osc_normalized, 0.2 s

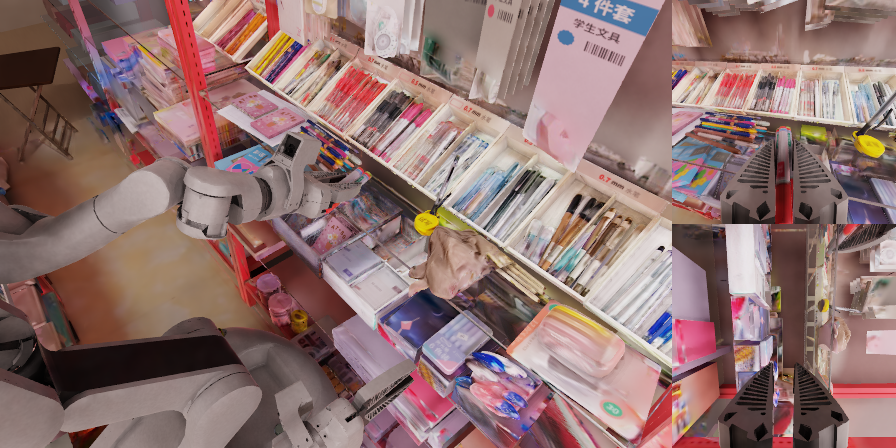R 425 -344 125, 100 -3 0, 0 0 100, 37. L 551 -41 276, 87 16 -47, 18 -98 0, 31. Camera 110 -563 840, 44 56 -70, 78 -63 -1

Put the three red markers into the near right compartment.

[0.000, 0.000, 0.000, 0.000, 0.000, 0.000, 0.37, 0.012, 0.001, 0.042, -0.008, 0.008, -0.106, 0.54]
